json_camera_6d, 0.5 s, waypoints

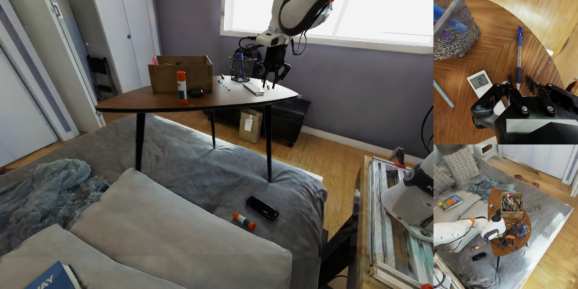R 228 -260 761, 1 70 71, 99 12 -12, 34. Camera 241, 3 -81 -58
{"arm": {"position": [0.228, -0.260, 0.761], "rotation": [0.171, -0.700, 0.693, 0.985, 0.117, -0.124], "gripper": 0.034}}

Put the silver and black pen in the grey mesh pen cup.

{"arm": {"position": [0.230, -0.254, 0.768], "rotation": [0.156, -0.702, 0.695, 0.988, 0.109, -0.112], "gripper": 0.000}}
